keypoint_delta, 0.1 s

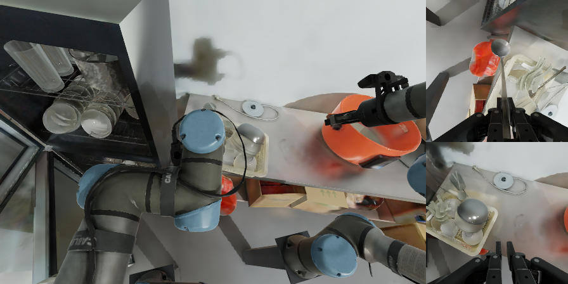R 442 394 380, -11 87 49, 98 1 21, 12. L 44 509 274, 11 94 33, -23 -30 92, 11. Camera 838, 8 82 56, 99 -10 0

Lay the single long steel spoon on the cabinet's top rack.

R500500500496500499504500501 L452489466466507483473499509
